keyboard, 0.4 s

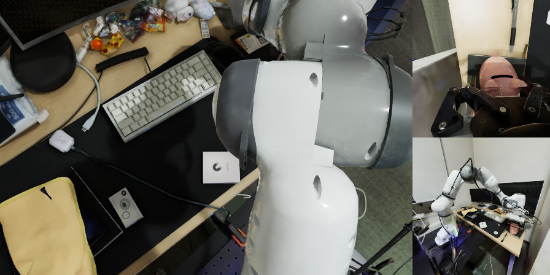R 228 872 560, 0 100 0, -82 0 -57, 88. Camera 936, 0 93 36, 100 0 0

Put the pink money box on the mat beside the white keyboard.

> a1
